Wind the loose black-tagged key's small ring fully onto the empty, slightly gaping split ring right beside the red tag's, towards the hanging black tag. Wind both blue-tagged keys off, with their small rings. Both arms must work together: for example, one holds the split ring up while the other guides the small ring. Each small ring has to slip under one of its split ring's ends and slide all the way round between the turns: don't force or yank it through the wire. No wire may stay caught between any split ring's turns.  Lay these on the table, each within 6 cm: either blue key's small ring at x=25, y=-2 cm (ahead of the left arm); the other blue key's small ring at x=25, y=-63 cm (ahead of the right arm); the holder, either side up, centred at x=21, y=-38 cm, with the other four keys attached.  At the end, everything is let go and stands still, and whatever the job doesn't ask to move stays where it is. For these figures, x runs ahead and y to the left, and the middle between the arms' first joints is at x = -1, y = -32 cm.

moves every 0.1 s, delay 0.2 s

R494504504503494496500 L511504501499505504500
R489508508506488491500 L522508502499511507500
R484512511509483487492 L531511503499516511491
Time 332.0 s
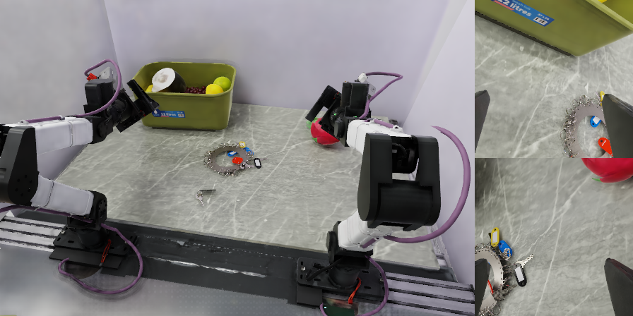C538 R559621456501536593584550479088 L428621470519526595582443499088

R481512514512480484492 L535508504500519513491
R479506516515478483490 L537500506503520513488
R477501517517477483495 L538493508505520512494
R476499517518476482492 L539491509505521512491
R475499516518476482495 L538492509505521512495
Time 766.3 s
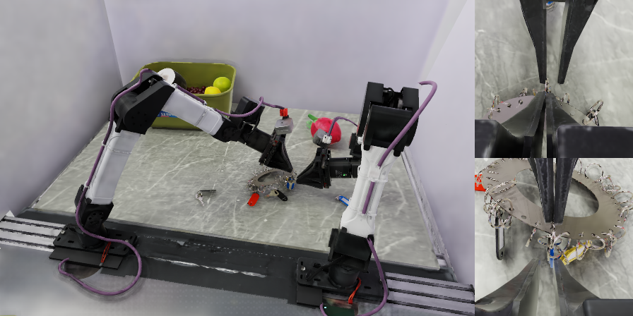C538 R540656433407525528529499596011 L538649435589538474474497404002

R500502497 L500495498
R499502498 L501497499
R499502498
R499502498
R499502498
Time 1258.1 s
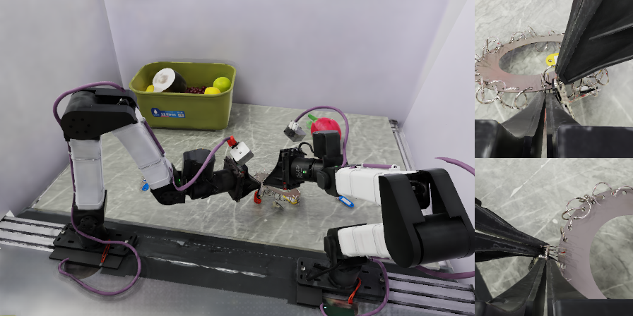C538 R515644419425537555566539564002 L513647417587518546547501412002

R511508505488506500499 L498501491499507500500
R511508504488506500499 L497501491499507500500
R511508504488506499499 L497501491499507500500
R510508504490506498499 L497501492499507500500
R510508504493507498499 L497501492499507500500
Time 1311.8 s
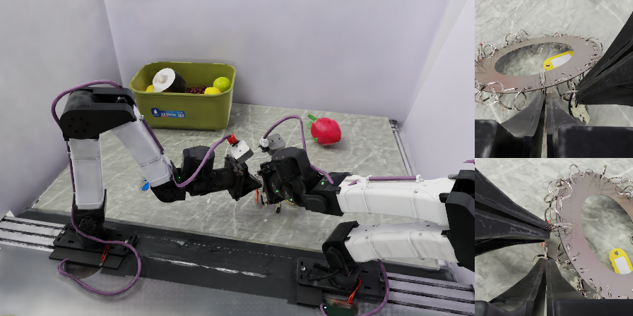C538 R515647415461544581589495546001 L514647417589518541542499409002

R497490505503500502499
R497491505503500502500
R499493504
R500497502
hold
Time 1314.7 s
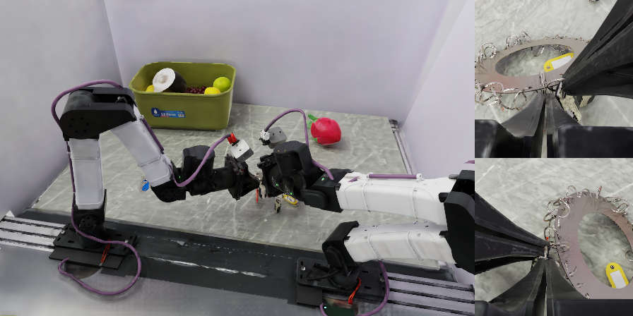C538 R514642417460540583589496545001 L514646418589518542543499410002

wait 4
R501501501
R502501501
R501501502 L500501499
R501501502 L501501498
R500502502
hold
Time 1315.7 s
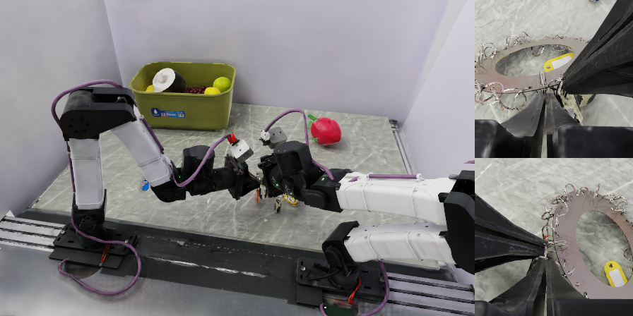C538 R514643417460540583589496545001 L514646418589518542543499410002

hold
hold
hold
hold
hold
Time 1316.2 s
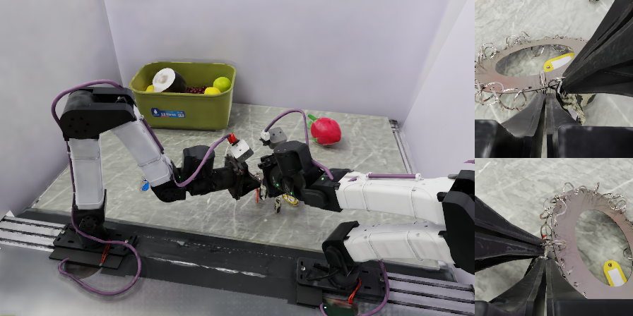C538 R515643418461541582589495545001 L514646418589518542543499410002

hold
hold
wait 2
R499500500 L501501498
R499499501 L501501497
L502501496
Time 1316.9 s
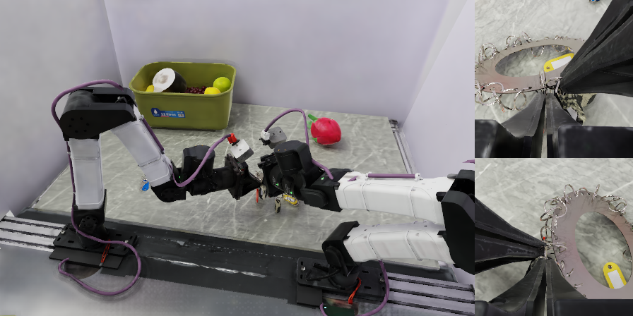C538 R514643418460540582589495545001 L514646418589518542543499410002

R499498501 L502501495
R499497502 L503501494
R498497502 L503501493
R498496502 L504500493
R497494502 L504500492
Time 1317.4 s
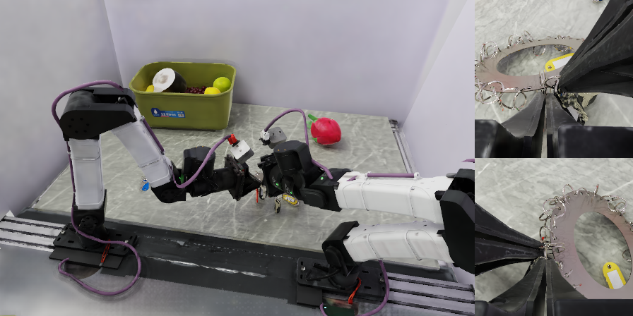C538 R515643418461541582589495545001 L514646418588518544545499411002

R497493502 L505499492
R497493502 L504499492
R497493502 L504500492500503500500
R497493502 L504500492500503500500
R497493502 L504500492500503500500
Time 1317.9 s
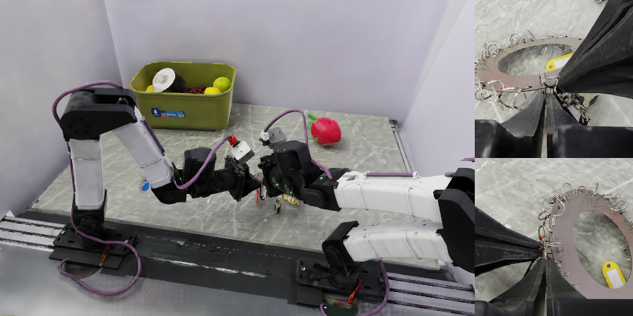C538 R515644418461541582589495545001 L514646417587518545546500411002

R497493502 L504499492500504499500
R497493502 L504499492499504499500
R497493502 L504500492499504500500
R497493502 L504499492499504500500
R497494502 L504499493500504500500
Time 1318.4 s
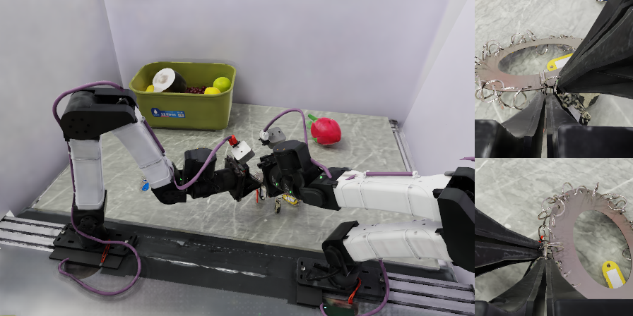C538 R515644418461542582589495545001 L514647417587518546547500412002

R497495502 L504500493500504500500
R497495502 L504500493500504499500
R497495502 L504500493499504500500
R497494502 L503499493500503499500
R498495502 L503498493500503499500
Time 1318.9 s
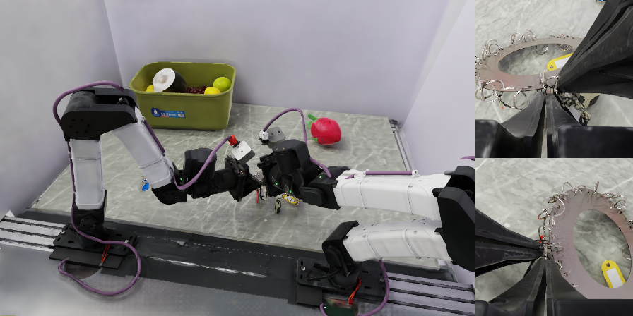C538 R515644418461543582589494545001 L514647418587518546547500412002

R498495502 L503498494500503499500
R498495502 L503498494500503499500
R498495502 L503498494500503499500
R498495502 L503498494500503499500
R498495502 L503498494500503499500
R498495502 L503498494500503499500
R498495503 L504498493500503499500
R498495503 L504498492500503499500
R498494504 L505498490500503499500
R498494505 L505498489500503499500
R499494506 L505498489500503499500
R500494506 L505497489500504499500
R500493506502500503500 L505497489499504499500
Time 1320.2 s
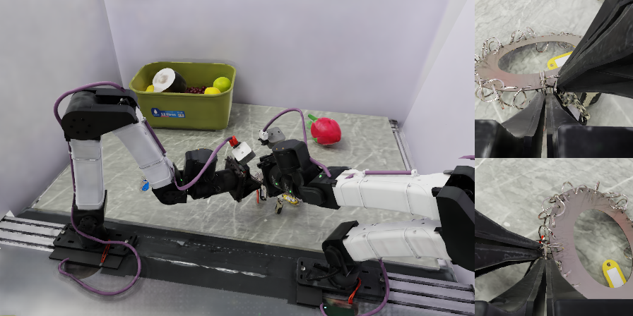C538 R515644418461543581589494545001 L514647417587518547547500412002

R501494506502500502500 L504497488499504499500
R502495507502500502500 L504496488499504498500
R503495507503501501500 L504496488499504498500
R503495507503501501500 L504495487499505498500
R504495507504501501500 L504495487499505498500
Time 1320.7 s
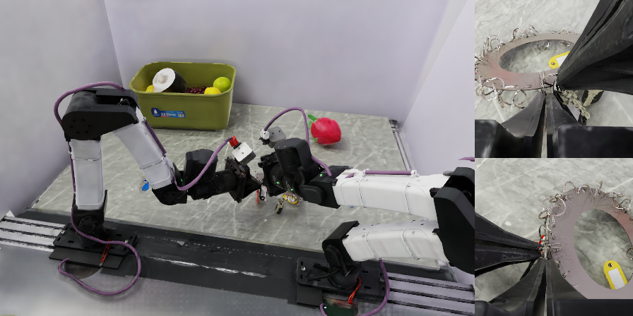C538 R515645419459544580588496547001 L514648418586519547548501412002

R504495507504502501500 L504495487499505498500
R504494507504502501500 L504495487499505498500
R504495507504503501500 L504495487499505498500
R504495507504503501500 L504495487499505498500
R504494507504503501500 L504495487499505498500
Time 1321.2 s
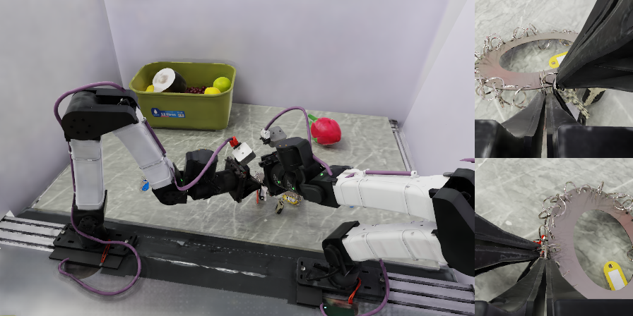C538 R515645419458544579588497548001 L514648418586519547548501412002

R504495507504503501500 L504495487499505498500
R504495507504503501500 L504495487499505498500
R504495507504503501499 L504495487499505498500
R504495507504503501500 L504495487499505498500
R504495507504503501500 L504495487499505498500
R504495507504503501500 L504495487499505498500
R504494507504503500500 L504495487499505498500
R504494507504503500500 L504495487499505498500
R504495507504503500500 L504495487499505498500
R504494507504503500500 L504495487499505498500
R505495507503503503500 L504495487499505498500
R505495508502503505500 L504495487499505498500
R505495508501503507500 L504495487499505498500
R506495508501504508500 L504495486499505498500
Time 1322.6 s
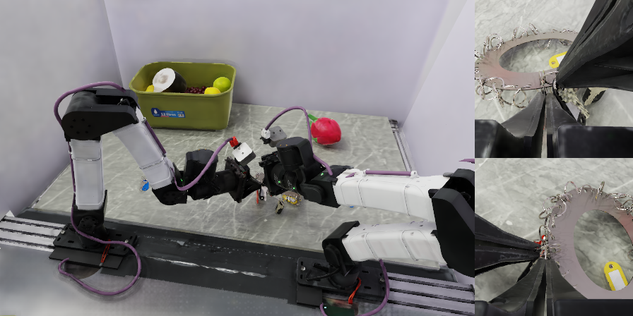C538 R515645419457545579587498549001 L514648418586519548548501412002

R506495508500505509499 L504495486499505498500
R507496508500505510499 L504495486499505498500
R507497508500505510500 L504495485499505498500
R507497508500505510499 L504496485499505498500
R506498507501505508499 L504496485499506498500
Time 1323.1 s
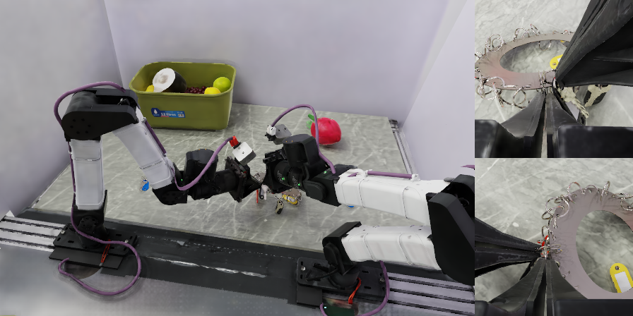C538 R515644420453544576587506550001 L514647418586519548549501413003

R506499507502506505500 L504497485499506498500
R506499507503506504500 L504496485499506498500
R506499507503506503500 L504497485499506498500
R506499507503506503500 L504497485499506498500
R506499507503505503500 L504496485499506498500
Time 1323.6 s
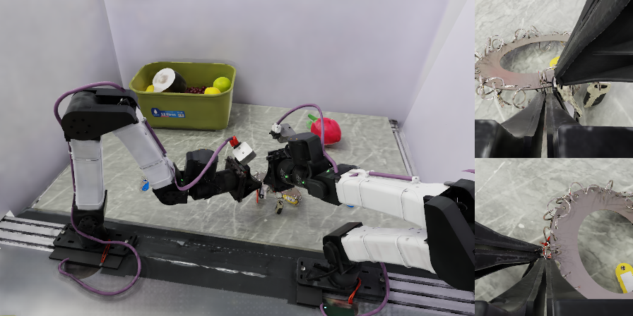C538 R515644420451544575586512549001 L514647418586519548549501413003

R506499507504505502500 L504496485499506498500
R506499507504505502500 L504496485499506498500
R506499507504506502500 L504497485499506498500
R506499507504506502500 L504497485499506498500
R506499507504506502500 L504496485499506498500
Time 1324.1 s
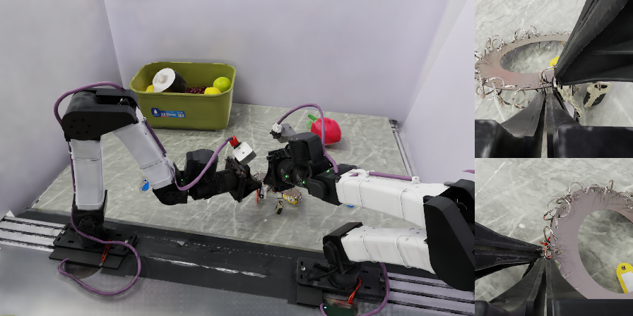C538 R515644420451544575586513549001 L514647418586519548549501413003

R506499507504506502500 L504496485499506498500
R506499507504506502500 L504497485499506498500
R506499507504506502500 L504497485499506498500
R506499507504506502500 L504497485499506498500
R506500507504506502500 L503496485499506498500
R507501507504506502500 L503496486499506498500
R507502508504506502500 L502496486499506498500
R508503508504506502500 L502496486499506498500
R508504508503506502500 L502496487499506498500
R509504508503505502500 L501496487499506498500
R509504508503506501500 L501496488499506498500
R509504508503506501500 L501496488499506498500
R510505509504506500500 L500496488499506498500
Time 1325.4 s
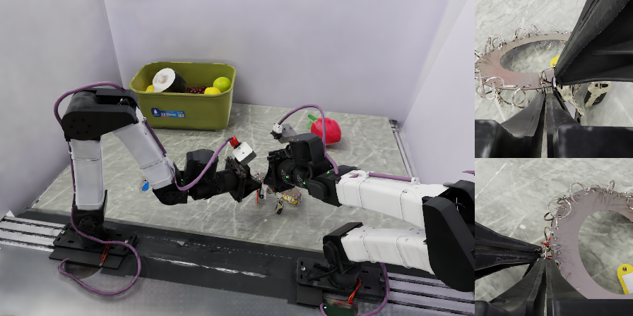C538 R515644420450543575586514550001 L514647418585519548549501413003

R510505509504506500500 L500496489499506498500
R510504509504506500500 L500495489499506498500
R510503509504507500500 L500495489499506497500
R510502509504507500500 L500495489499506497500
R510502509504507500500 L500495489499506497500
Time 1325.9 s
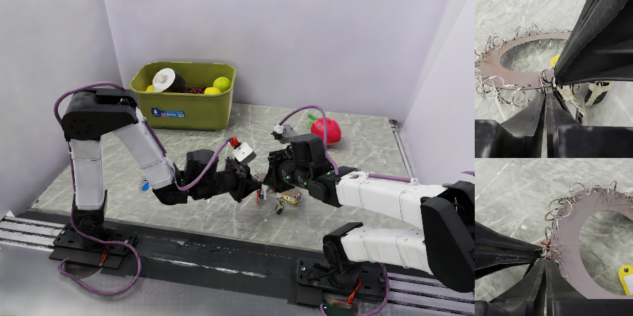C538 R515644420449543574585515550001 L514648418585519549549501413003

R510502509504507500500 L500495489499506497500
R510502509504507500500 L500495489499506497500
R510502509504507500500 L500495489499506497500
R510502509504507500500 L500495489499506497500
R510502509504507500500 L500495489499506497500
R510502509504507500500 L500495489499506497500
R510502509504507500500 L500495489499506497500
R510502509504507500500 L500495489499506497500
R510502509504507500500 L500495489499506497500
R510502509504507500500 L500495489499506497500
R510502509504507500500 L500495489499506497500
R510503508503507501500 L500495490499506497500
R511503508503507503500 L499495491499506497500
R511503507502507504500 L499495492499506497500
R511505506501507504500 L499495492499506497500
R511506506500507504500 L498495493499506497500
R512507505500507504500 L498495494499506497500
R512507505499507505500 L497495495499506497500
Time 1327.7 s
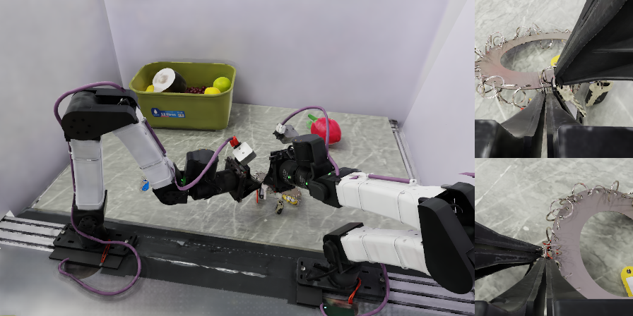C538 R515644420447541574584518550001 L514648418585519549549501413003

R512508504499507504500 L497495495499507498500
R511508504499507503500 L496496495499506498500
R511508503500507501500 L496496495499506498500
R510508503500507500500 L496496495500505498500
R510508503500507500500 L496496495500505498500
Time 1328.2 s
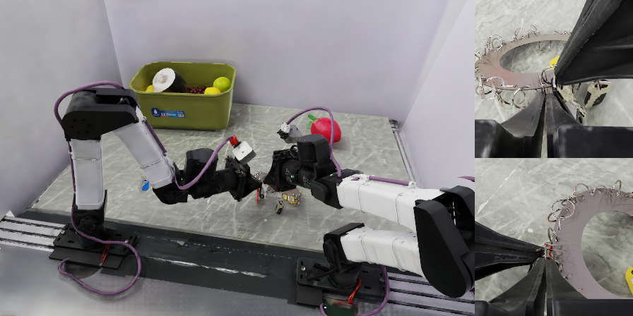C538 R516644420445540574584523550001 L514647418586519547548501412003

R510508504500507500500 L496496495500505498500
R510508504500507500500 L496496495500505498500
R510508504500507500500 L496496495500505498500
R510508504500507500500 L495497495500505498500
R510509504500507500500 L496497495500505498500
R510508504500507500500 L496497495500505498500
R510508504500507499500 L496497495500505498500
R510508504500507499500 L496496495500505498500
R510508504500507499500 L495497495500505498500
R510508504500507499500 L496496495500505498500
R510508504500507499500 L496497495500505498500
R510509504500505500500 L496496495497504497500
R511509504501503500500 L496496495494504496500
R511509504501501500500 L496496494491503494500
R511508504501499499500 L496496494489503493500
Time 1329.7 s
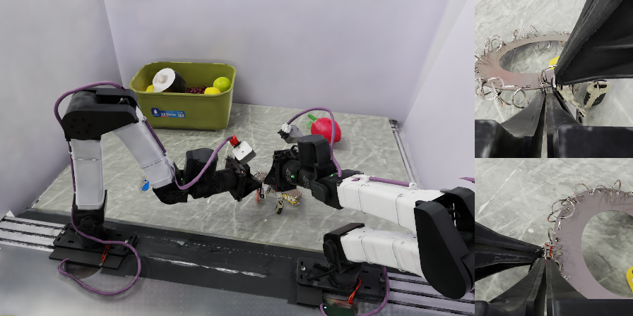C538 R516644420444539573583525550001 L514647418586519547548500412003

R510508505502498498500 L496496494488502493500
R510508505503498497500 L495497494487503493500
R510507505504498497500 L495497494487502493500
R510507505504497497500 L495497494487502493500
R510507505504497497500 L495497493487502493500
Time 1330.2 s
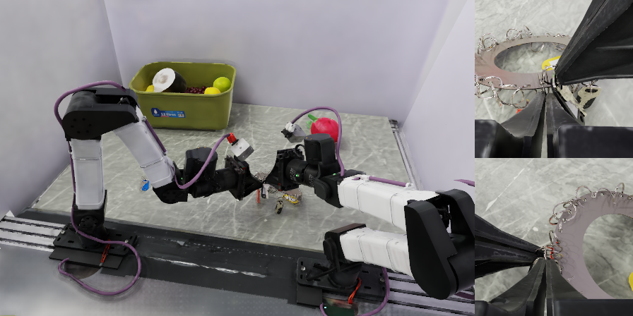C538 R516643420439538570579528554001 L515647418587518547549489413003

R510507506504497497500 L495497494487502493500
R509507506504499496500 L494498494490503494500
R509508505504501496500 L494498494492504495500
R509507505503503495500 L494498494495504497500
R509508505502504496500 L494498494496504497500
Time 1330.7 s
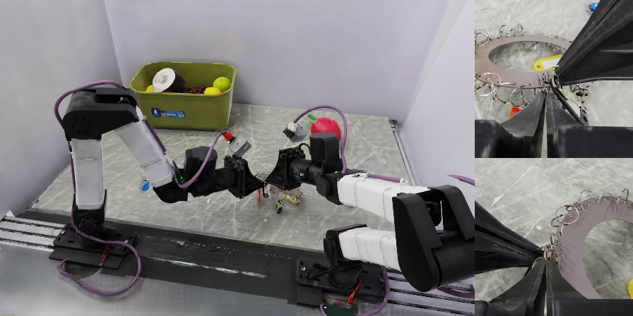C538 R517643420433536565574528561001 L515647418587518547550477416003

R509509504502504496500 L494497494497504497500
R509509504502504496500 L494497494497504497500
R509508504502504496500 L494498494497504498500
R509509504501504496500 L494497493497504498500
R509509504501504496500 L494497494497504498500
R509509504501504496500 L494497494497504498500
R509509504501504496500 L494498494497504498500
R509509504501505496500 L494498494497504498500
R509508504501505496500 L494498494497504498500
R509508504502505496500 L494497494497504498500
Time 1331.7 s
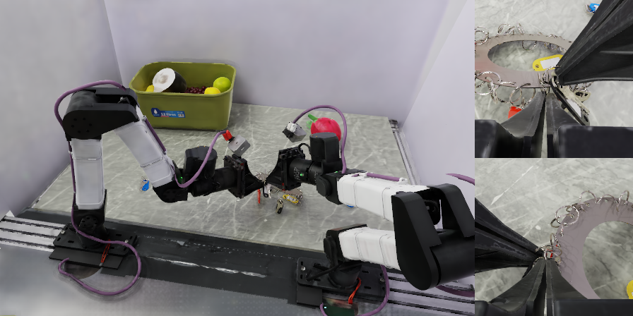C538 R517643420433536565574527562001 L515647418587518547550475417003

R509509504501505496500 L494497494497504498500
R510509505500505498500 L494497493497504498500
R510510505499506500500 L494497493498504498500
R511509505498506501500 L493497493498504498500
R511508505498507503500 L493497493498504498500
R511509505498508503500 L492497493498504498500
R512510506497509504500 L492497493498504498500
R512510506497509504500 L492498493498504498500
R512510506496509504500 L491498493498504498500
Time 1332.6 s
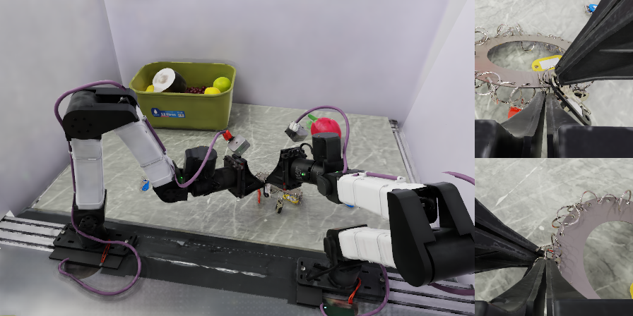C538 R517643420431535564572531562001 L515646418587518546550475417003

R512510506498509502500 L491498493498504498500
R512510506498509500500 L491498493498504498500
R512511506499509499500 L492498493498504499500
R512511506499509498500 L492499493498504499500
R512511506499509498500 L492499493498504499500
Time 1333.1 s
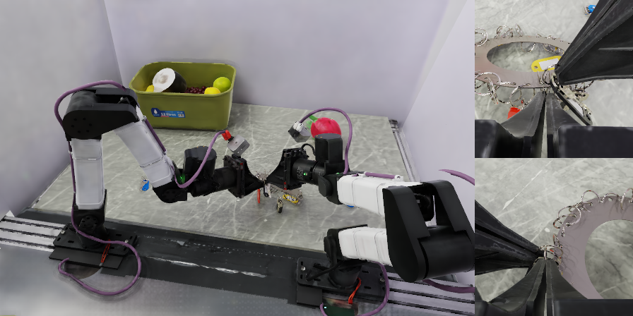C538 R517643420430533563571537560001 L515646418587518546550475417003

R512511506499508498500 L492498493498504499500
R512511506499508498500 L492499493498504499500
R512511506499508498500 L492499493498504499500
R512511506500509498500 L492499493498504499500
R512511506500509498500 L492499493498504499500
R512511506500509498500 L492499493498504499500
